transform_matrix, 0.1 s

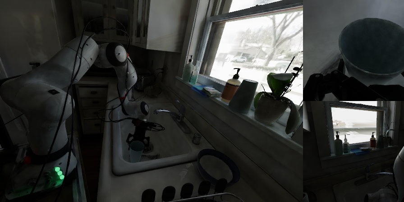R 376 -19 -111, -55 -65 -51, -78 63 4, 87. Camera 85 -500 506, 55 72 -42, 82 -56 11
matrix: -0.301 -0.776 -0.555 0.376 -0.419 0.630 -0.654 -0.019 0.857 0.036 -0.515 -0.111; gripper: 0.087

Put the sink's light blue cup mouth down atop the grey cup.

matrix: -0.310 -0.783 -0.539 0.379 -0.419 0.621 -0.662 -0.025 0.854 0.021 -0.521 -0.120; gripper: 0.088
